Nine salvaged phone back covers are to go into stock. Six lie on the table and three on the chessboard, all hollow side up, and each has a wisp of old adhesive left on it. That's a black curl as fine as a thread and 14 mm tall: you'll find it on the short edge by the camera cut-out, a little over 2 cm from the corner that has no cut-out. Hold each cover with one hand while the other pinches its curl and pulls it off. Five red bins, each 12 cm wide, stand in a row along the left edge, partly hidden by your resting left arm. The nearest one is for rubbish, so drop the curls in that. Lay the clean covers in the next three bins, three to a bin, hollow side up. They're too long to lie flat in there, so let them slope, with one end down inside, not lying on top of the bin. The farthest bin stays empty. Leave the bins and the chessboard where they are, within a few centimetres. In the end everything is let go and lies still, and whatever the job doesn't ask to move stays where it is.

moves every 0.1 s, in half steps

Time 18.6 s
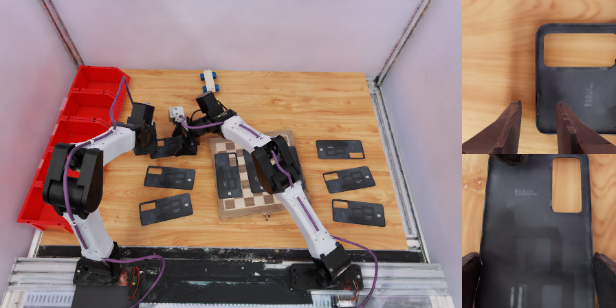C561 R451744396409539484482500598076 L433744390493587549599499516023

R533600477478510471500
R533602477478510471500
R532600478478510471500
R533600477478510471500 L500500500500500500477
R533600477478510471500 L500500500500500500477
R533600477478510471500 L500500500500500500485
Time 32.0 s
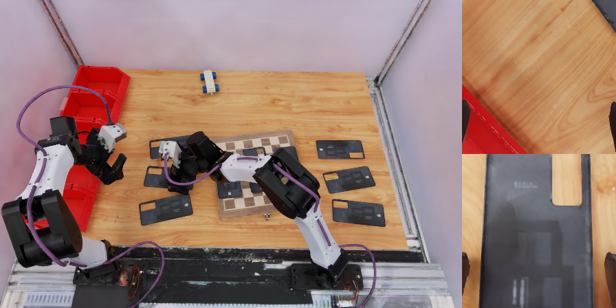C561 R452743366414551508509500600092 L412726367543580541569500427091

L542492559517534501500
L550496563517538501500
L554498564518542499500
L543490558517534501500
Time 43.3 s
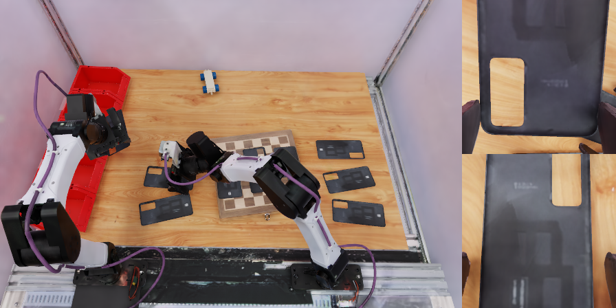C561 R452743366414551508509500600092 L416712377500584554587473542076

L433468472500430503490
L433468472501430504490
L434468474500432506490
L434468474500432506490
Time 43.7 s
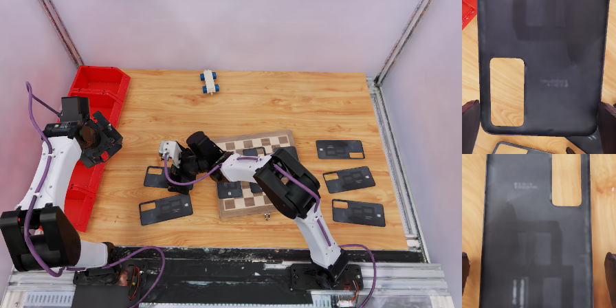C561 R452743366414551508509500600092 L411712372488587547571474566076

L433468475501432507490
L432468474501432507490
L433472472501432507490
L433474472501432507490
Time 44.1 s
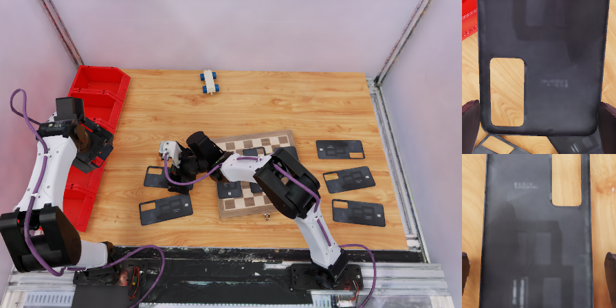C561 R452743366414551508509500600092 L405712368479590538549476584076

L436478472500436508490
L440480474500442508490
L446482480500450511490
L450484481500456511490
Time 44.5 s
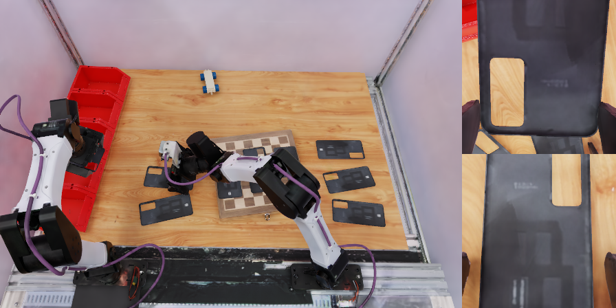C561 R452743366414551508509500600092 L401712365473591530527477594076

L452486484500460511490
L454488486498464513490
L457488489498470513490
L458488490498474513490
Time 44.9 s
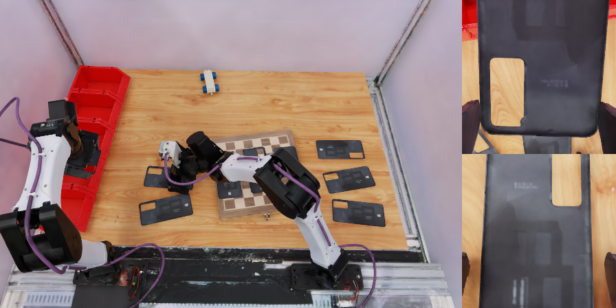C561 R452743366414551508509500600092 L399713363471592525514479597076

L457488489498474513490
L459486492500478514490
L462484494500484514490
L466482496501488516490
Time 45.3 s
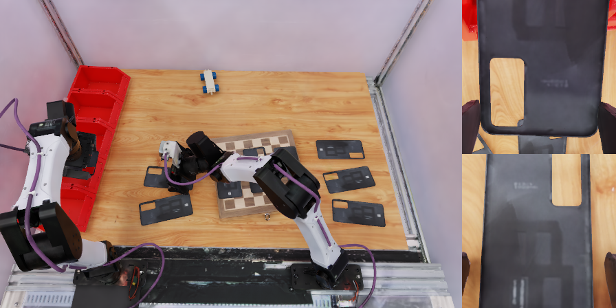C561 R452743366414551508509500600092 L398713363470593522508479598076

L468482497501490516490
L468482497501492516490
L468482497499492517490
L470484498501494516490
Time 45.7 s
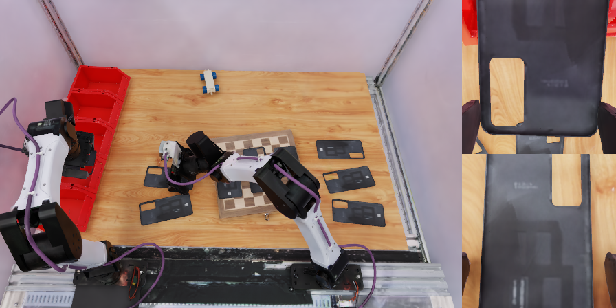C561 R452743366414551508509500600092 L396712363467592522506479598076

L477488496500494511490
L485496495498496507490
L492496497
hold
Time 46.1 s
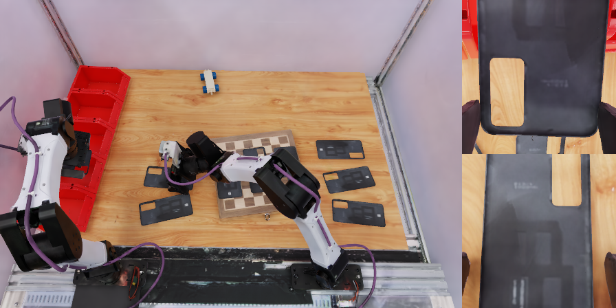C561 R452743366414551508509500600092 L393711362463591520505480598076

hold
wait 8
L503518503496502498490
L503536506489502497490
L503558509482502495490
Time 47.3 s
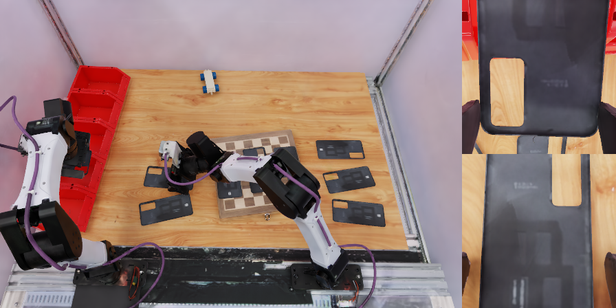C561 R452743366414551508509500600092 L393713362463591518505483598076

L503572509478502494490
L503568509480502494490
L501546507489502497490
L503538506492502497490
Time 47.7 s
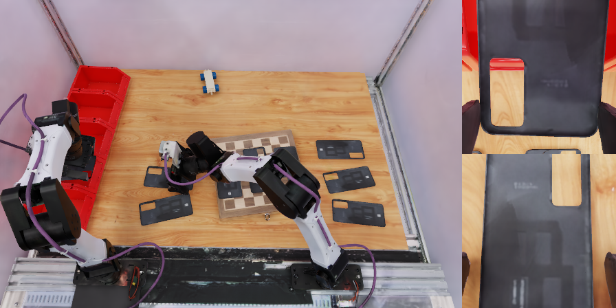C561 R452743366414551508509500600092 L393721363465593509504492600076

L504536504492502497490
L504540504490502495490
L504540504489502497490
L504534504492502497490
